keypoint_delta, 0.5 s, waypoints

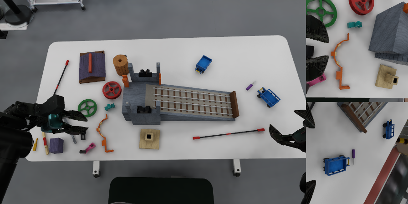R 458 781 265, -17 62 76, 85 -30 43, 95. L -296 790 242, 54 83 12, 23 -1 -97, 28. Camera 860, -3 92 39, 100 4 0

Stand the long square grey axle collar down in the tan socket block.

L506503496491504493498505485
